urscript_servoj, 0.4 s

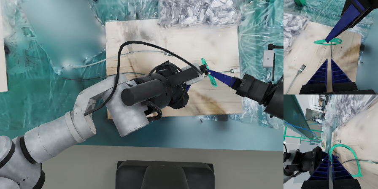R joints -18 -34 19 -58 -133 63 -130, 390 -129 83, 46 87 -17, 11 -25 -96, 9. L joints -42 27 -55 -92 43 49 95, 369 -79 45, 26 -60 -76, -92 -40 0, 12. Camera 303 -9 856, 3 8 -100, 2 -100 -8
servoj([-0.3149, -0.5988, 0.3255, -1.0108, -2.3250, 1.1082, -2.2633]) # right
rq_move(232) # right
servoj([-0.7342, 0.4713, -0.9661, -1.6029, 0.7501, 0.8486, 1.6544]) # left
rq_move(225) # left

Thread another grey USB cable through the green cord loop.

rq_move(255) # right
servoj([-0.8423, 0.7074, -0.9651, -1.5874, 1.1428, 0.9673, 2.0287]) # left
rq_move(204) # left
